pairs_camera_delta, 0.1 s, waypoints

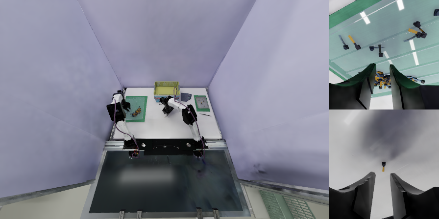R 20 50 1032, 9 42 90, 77 54 -33, 29. L -417 -2 1064, -13 48 87, 38 -79 49, 23. Camera 954, 1 -52 -85

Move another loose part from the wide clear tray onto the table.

R: position x=+3 y=+2 z=+1 rotation rx=+0.1 ry=+1.0 rz=-0.2 grip=+1 | L: position x=-1 y=+0 z=-4 rotation rx=-0.4 ry=-0.1 rz=+0.4 grip=+1
